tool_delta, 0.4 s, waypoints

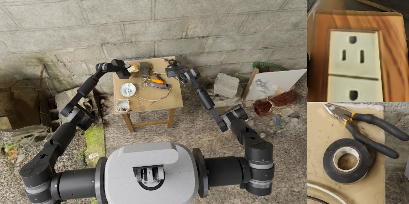R 125 1280 784, -14 69 71, 98 -1 21, 78. L -181 1299 777, 57 73 38, 49 7 -87, 69. Camera 1351, -1 93 37, 100 1 0

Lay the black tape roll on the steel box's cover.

R485485547490499511501 L511521441494500508485
